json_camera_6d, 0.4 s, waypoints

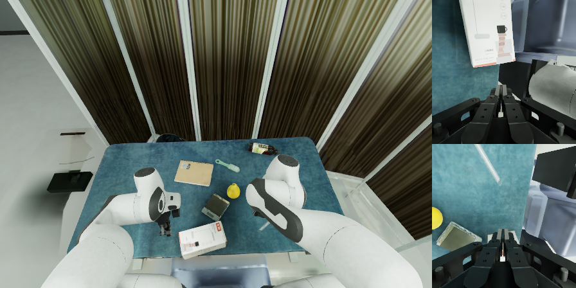R 172 291 892, -18 73 66, 11 68 -72, 1. L -199 370 878, 13 84 52, 13 51 -85, 1. Camera 1099, -1 -64 -77
{"right": {"position": [0.172, 0.291, 0.892], "rotation": [0.977, 0.062, 0.205, 0.108, 0.681, -0.725], "gripper": 0.001}, "left": {"position": [-0.199, 0.370, 0.878], "rotation": [0.984, -0.174, 0.043, 0.127, 0.509, -0.851], "gripper": 0.001}}

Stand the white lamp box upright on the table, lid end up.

{"right": {"position": [0.121, 0.326, 0.918], "rotation": [0.949, 0.088, 0.302, 0.175, 0.647, -0.742], "gripper": 0.000}, "left": {"position": [-0.195, 0.431, 0.912], "rotation": [0.962, -0.252, 0.104, 0.197, 0.381, -0.903], "gripper": 0.000}}
